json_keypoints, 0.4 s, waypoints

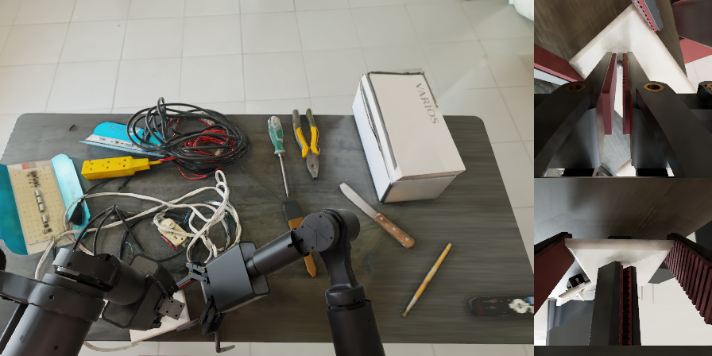R 256 -96 20, -24 71 -66, -95 -32 -1, 69. L 253 -83 44, 0 1 -100, -94 35 0, 5. Camera 174 -272 764, 45 0 -89, 1 -100 0
{"right": {"points": [283.8, -181.2, 100.0, 297.6, -81.7, 20.8, 213.5, -110.4, 19.9]}, "left": {"points": [253.3, -83.3, 164.1, 241.5, -78.2, 44.2, 264.6, -86.9, 44.0]}}

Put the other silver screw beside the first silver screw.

{"right": {"points": [284.7, -182.5, 98.9, 279.3, -90.0, 19.0, 234.0, -105.3, 18.6]}, "left": {"points": [252.1, -85.3, 158.9, 233.1, -78.5, 38.9, 270.5, -91.7, 38.8]}}
